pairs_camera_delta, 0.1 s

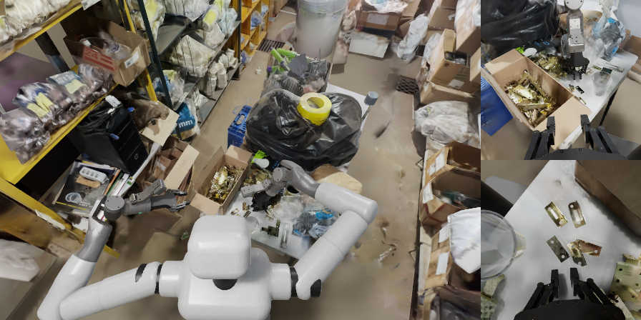R 63 223 1244, -45 64 62, -34 -77 55, 16. L -213 150 1039, 84 -5 54, 37 78 -51, 34. Camera 1199, 2 -55 -84

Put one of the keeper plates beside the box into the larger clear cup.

R: position x=-3 y=-7 z=+6 rotation rx=-0.4 ry=-1.7 rz=-0.6 grip=-1 | L: position x=+0 y=+0 z=+0 rotation rx=+0.0 ry=+0.0 rz=+0.1 grip=+1
